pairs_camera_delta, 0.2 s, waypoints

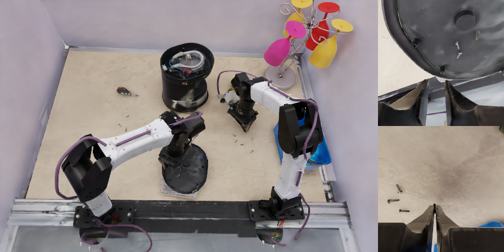R 230 10 1056, -2 48 88, 74 -58 33, 4. L -66 143 892, -4 46 89, 87 45 -20, 19. Camera 956, 5 -46 -88

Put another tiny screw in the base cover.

R: position x=-40 y=-1 z=-79 rotation rx=+0.2 ry=-0.7 rz=+1.0 grip=-4 | L: position x=-68 y=-50 z=+19 rotation rx=-1.0 ry=+3.7 rz=+9.5 grip=+5
